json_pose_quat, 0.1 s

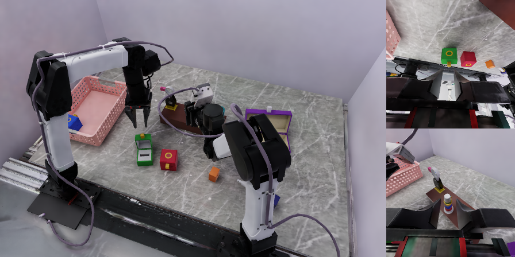R 390 13 121, 74 67 -9, 67 -74 0, 42. L 259 152 130, -17 -8 -98, 37 -93 2, 32. Camera -211 -204 799, 59 21 -78, 33 -95 -1
{"right": {"position": [0.390, 0.013, 0.121], "rotation": [0.243, -0.689, -0.264, -0.629], "gripper": 0.042}, "left": {"position": [0.259, 0.152, 0.130], "rotation": [0.025, 0.977, 0.189, -0.092], "gripper": 0.032}}

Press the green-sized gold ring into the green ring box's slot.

{"right": {"position": [0.387, 0.014, 0.117], "rotation": [0.247, -0.693, -0.270, -0.622], "gripper": 0.041}, "left": {"gripper": 0.033}}
